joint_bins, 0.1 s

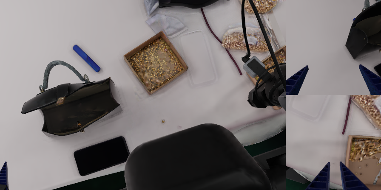R joints 24 -55 -11 -137 -53 82 -90, 208 -356 75, 25 8 -96, 39 -92 2, 21. L joints 53 43 43 -125 109 49 146, 240 408 198, 74 -33 -59, -40 -92 2, 103. Camera 140 18 1096, 15 -5 -99, -32 -95 0

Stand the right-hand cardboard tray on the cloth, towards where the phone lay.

132 127 121 130 125 128 128 48 128 128 128 128 128 128 128 255
